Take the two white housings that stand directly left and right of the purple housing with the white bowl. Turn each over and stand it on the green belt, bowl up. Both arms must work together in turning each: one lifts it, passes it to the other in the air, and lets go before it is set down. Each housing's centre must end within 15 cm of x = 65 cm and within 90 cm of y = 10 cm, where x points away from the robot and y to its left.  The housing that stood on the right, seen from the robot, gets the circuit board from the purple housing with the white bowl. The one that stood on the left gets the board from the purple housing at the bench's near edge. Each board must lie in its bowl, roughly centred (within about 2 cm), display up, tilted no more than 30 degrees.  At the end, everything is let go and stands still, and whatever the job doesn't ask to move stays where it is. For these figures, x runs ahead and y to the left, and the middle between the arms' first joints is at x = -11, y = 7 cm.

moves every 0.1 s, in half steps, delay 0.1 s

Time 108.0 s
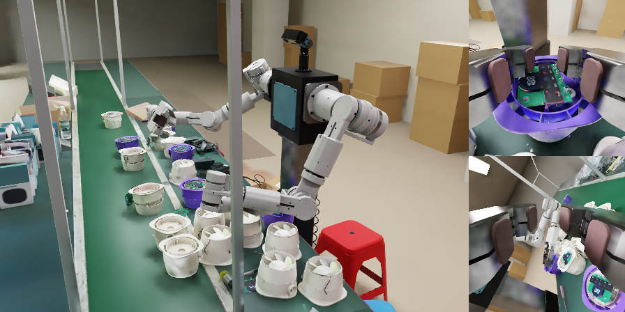C520 R430636712534500406452586483045e471648798 L555696651562530572575505434046e566667581

hold
hold
L499502502
L501504503
hold
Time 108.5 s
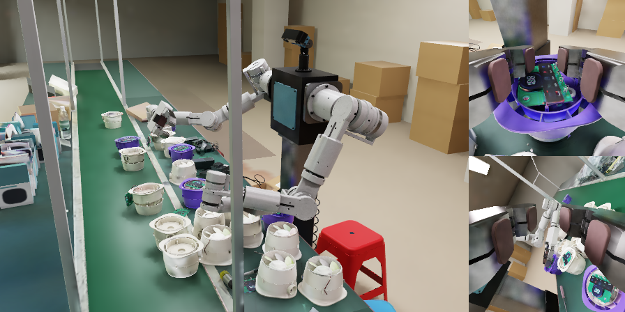C520 R430636712534500406452586483047e471648798 L555696651562531572575505434046e566667581

L499502502
L499504502
hold
L502502501
L501504503
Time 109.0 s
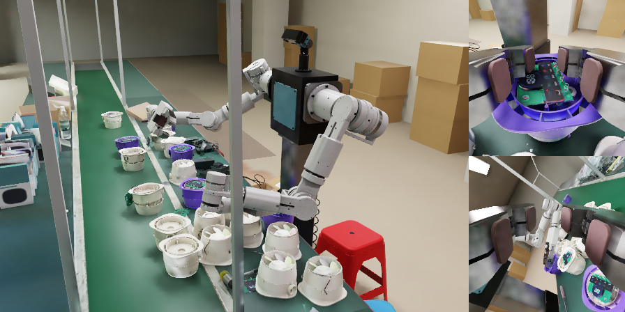C520 R430636712534500406452586483047e471648798 L555697651562531572575504434046e566667581

L499504502
L500502500
L500504500
hold
L500500500
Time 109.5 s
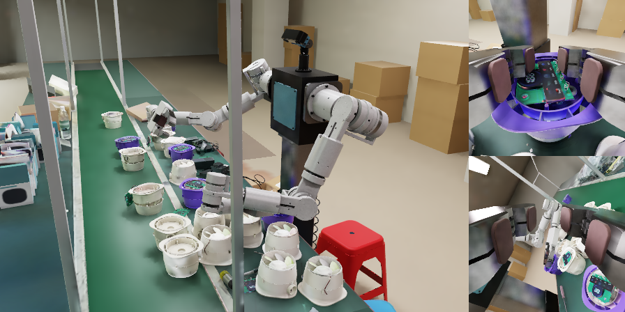C520 R430636712534500406452586483046e471648798 L555698651562531572575505434046e566667581

hold
L500498500
hold
hold
hold
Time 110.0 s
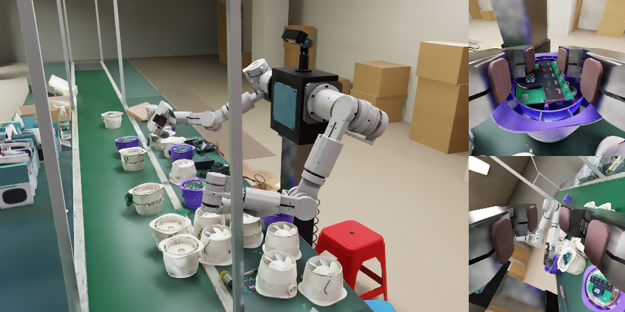C520 R430636712534500406452586483046e471648798 L555698651562530572575505434046e566667581

hold
hold
hold
hold
hold
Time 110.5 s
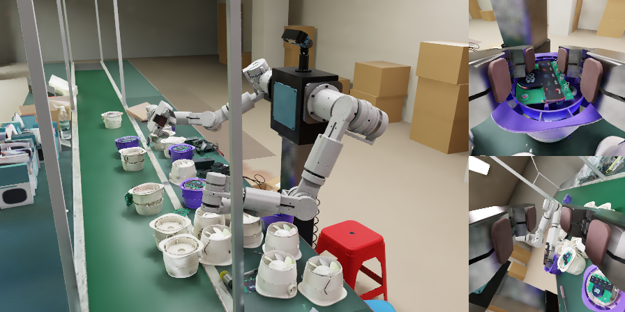C520 R430636712534500406452586483048e471648798 L555698651562530572575505434046e566667581

hold
hold
L500498500500500500493
L500498500500500500493
hold
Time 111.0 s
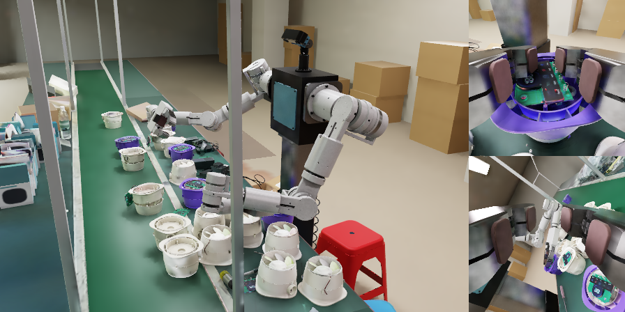C520 R430636712534500406452586483047e471648798 L555698651562530572575504434039e566667581

hold
R500500500500500500505
hold
hold
hold
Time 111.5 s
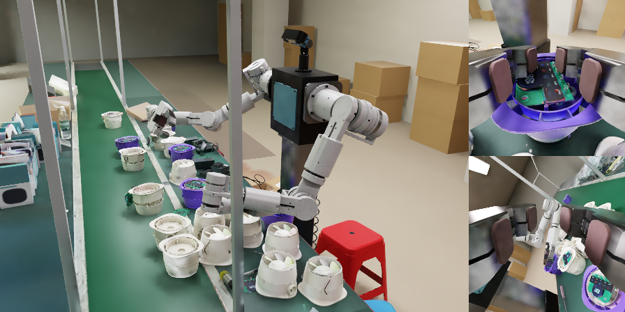C520 R430636712534500406452586483045e471648798 L555698651562530572575504434039e566667581

R500500500500500500505
hold
hold
hold
hold
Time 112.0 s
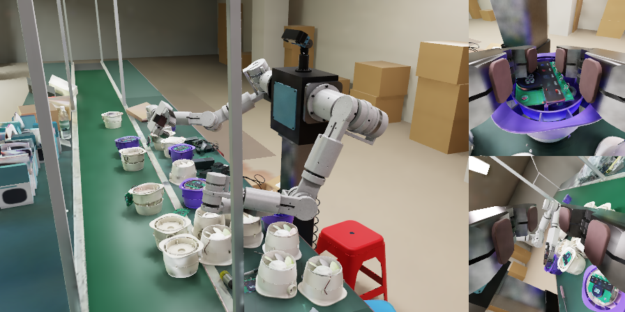C520 R430636712534500406452586483048e471648798 L555698651562530572575504434039e566667581

hold
hold
hold
hold
hold
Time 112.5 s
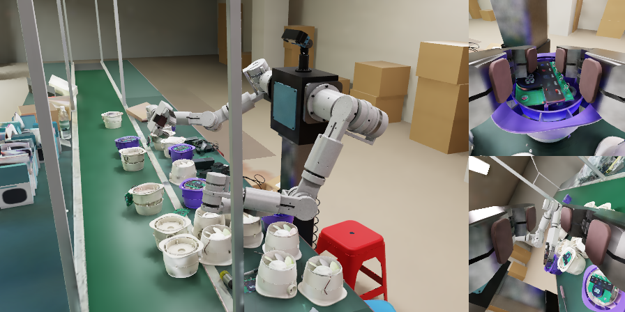C520 R430636712534500406452586483049e471648798 L555698651562530572575504434039e566667581

hold
hold
hold
hold
hold
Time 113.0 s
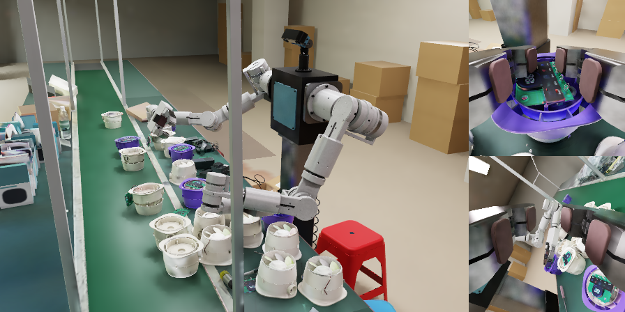C520 R430636712534500406452586483046e471648798 L555698651562530572575504434039e566667581

hold
hold
hold
hold
hold
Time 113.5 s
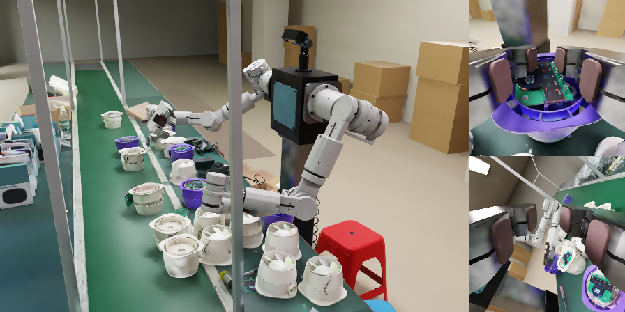C520 R430636712534500406452586483044e471648798 L555698651562530572575504434039e566667581

hold
hold
hold
hold
hold
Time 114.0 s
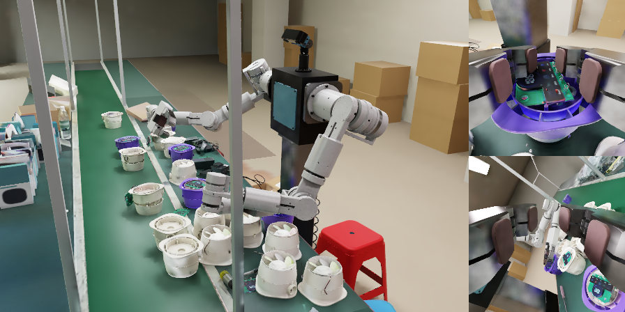C520 R430636712534500406452586483047e471648798 L555698651562530572575504434039e566667581

hold
hold
hold
hold
hold
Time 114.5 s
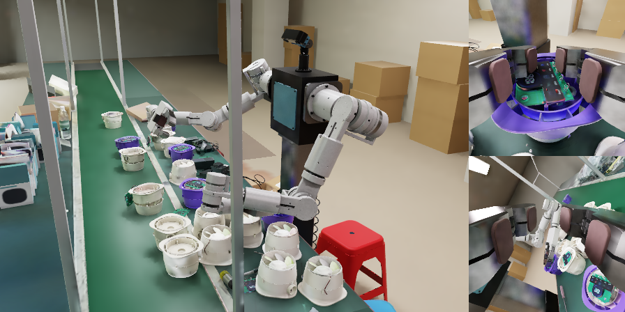C520 R430636712534500406452586483049e471648798 L555698651562530572575504434039e566667581

hold
hold
hold
hold
hold
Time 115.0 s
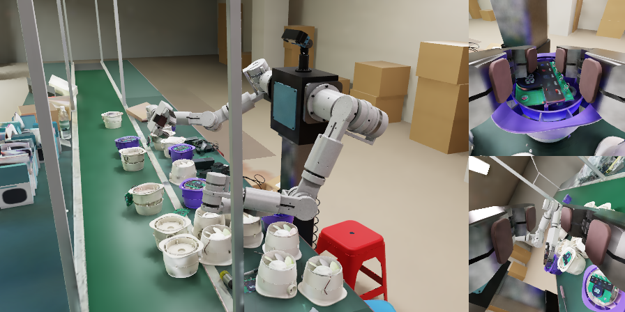C520 R430636712534500406452586483048e471648798 L555698651562530572575504434039e566667581

L502500501
hold
L501500503
L501500503500500500492
L502500501500500500492
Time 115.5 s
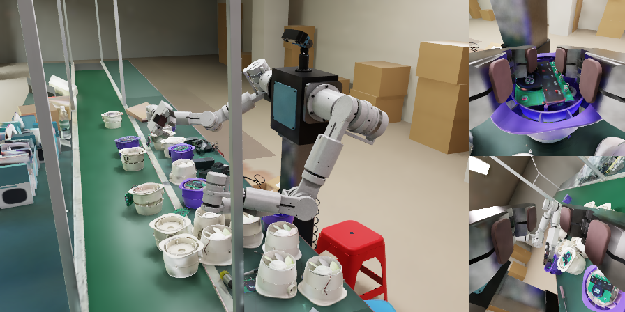C520 R430636712534500406452586483044e471648798 L556698651562531572575504434032e567667581

L500500500500500500506
hold
hold
hold
hold
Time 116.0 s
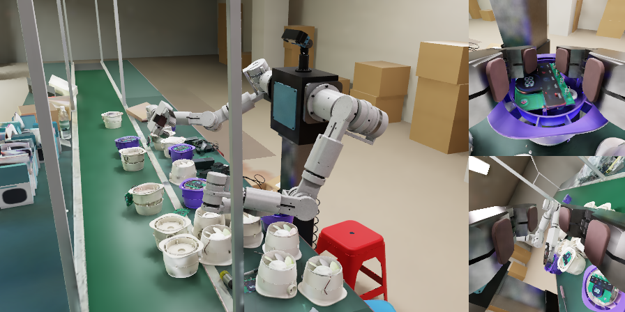C520 R430636712534500406452586483047e471648798 L556697651562530572575504434032e567667581

hold
hold
hold
hold
hold
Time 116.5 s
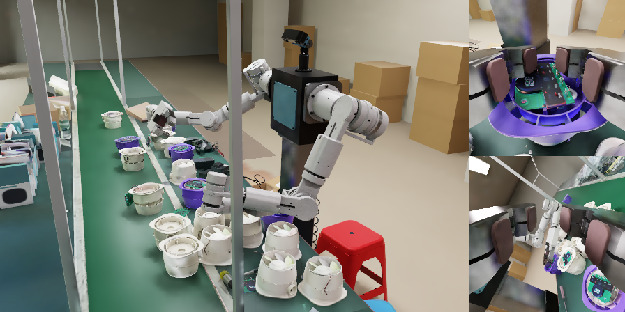C520 R430636712534500406452586483048e471648798 L556697651562530572575504434031e567667581

hold
hold
hold
hold
hold
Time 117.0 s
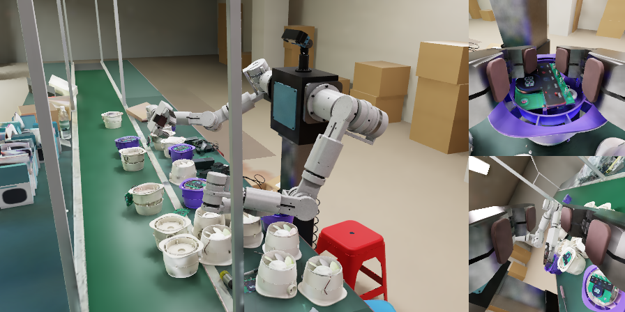C520 R430636712534500406452586483048e471648798 L556697651562530572575504434031e567667581

hold
hold
hold
hold
hold
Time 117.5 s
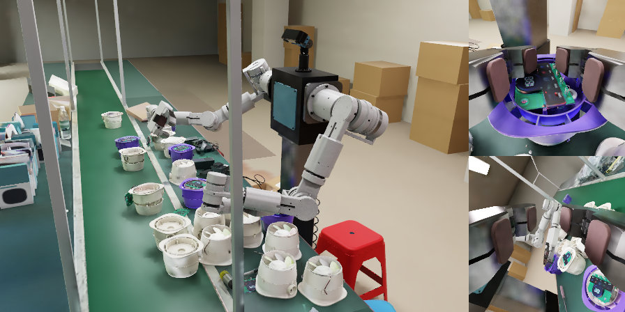C520 R430636712534500406452586483044e471648798 L556697651562530572575504434031e567667581

hold
hold
hold
hold
hold
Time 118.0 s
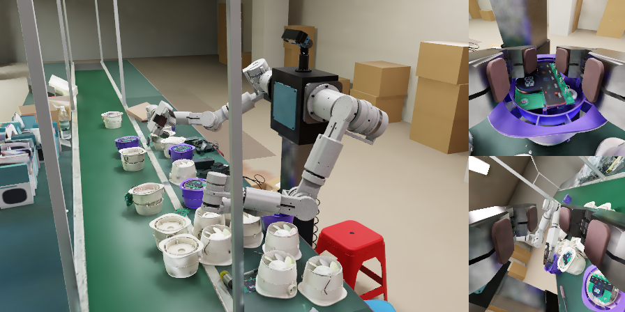C520 R430636712534500406452586483045e471648798 L556697651562530572575504434031e567667581

hold
hold
hold
hold
hold
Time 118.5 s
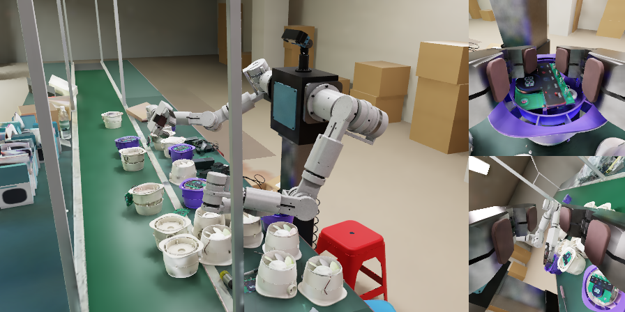C520 R430636712534500406452586483049e471648798 L556697651562530572575504434031e567667581

hold
hold
hold
hold
hold
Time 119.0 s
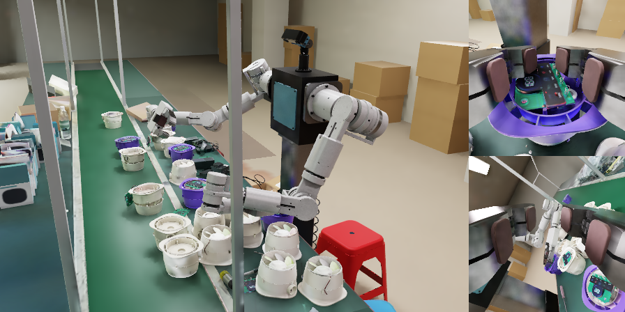C520 R430636712534500406452586483047e471648798 L556697651562530572575504434031e567667581

hold
hold
hold
hold
hold
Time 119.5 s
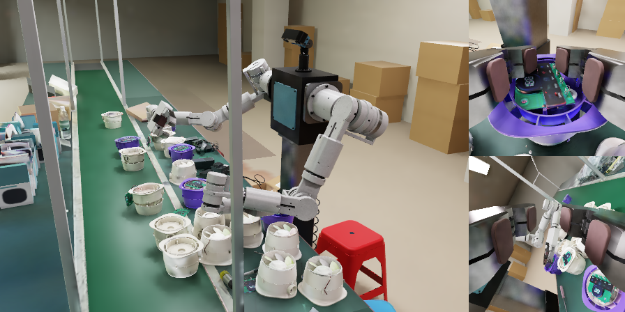C520 R430636712534500406452586483044e471648798 L556697651562530572575504434031e567667581

L500496500
L500494500
L500488500
L500482500
L500476500
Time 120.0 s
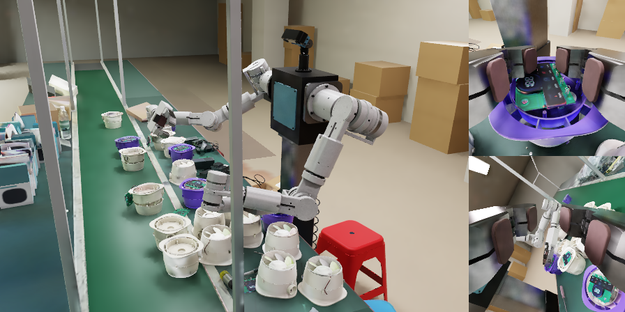C520 R430636712534500406452586483044e471648798 L556695652562530572575504434031e566667581

L500470500
L500466500
L498466499
L498472499
L500478500
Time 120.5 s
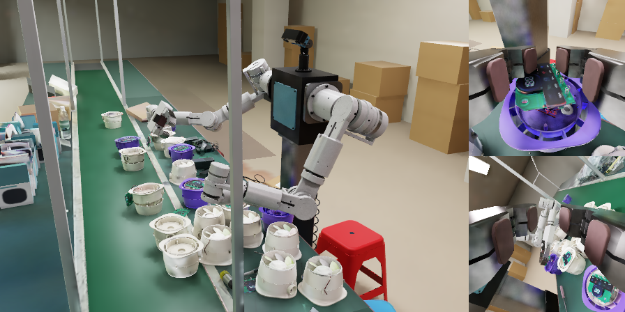C520 R430636712534500406452586483048e471648798 L556687652562530572575504434031e566666581

L500486500
L500492500
L500494500
hold
hold
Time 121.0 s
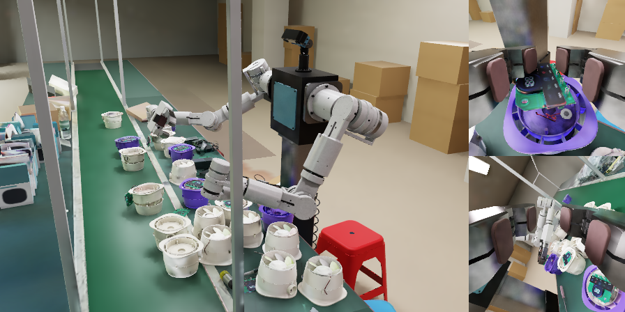C520 R430636712534500406452586483048e471648798 L556685652562530572575504434031e565666580

hold
hold
hold
hold
hold
